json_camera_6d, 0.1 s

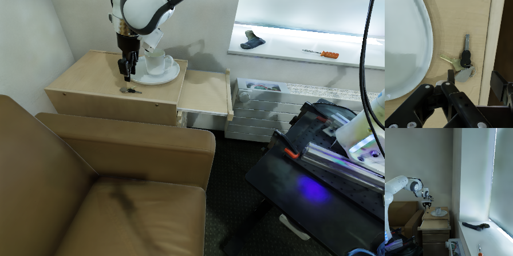R -242 -206 728, -21 66 73, -14 71 -69, 51. Camera 519, 6 -69 -72
{"arm": {"position": [-0.242, -0.206, 0.728], "rotation": [0.968, 0.247, 0.053, -0.145, 0.714, -0.685], "gripper": 0.051}}

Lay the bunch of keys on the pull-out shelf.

{"arm": {"position": [-0.242, -0.204, 0.731], "rotation": [0.966, 0.252, 0.056, -0.146, 0.713, -0.686], "gripper": 0.049}}
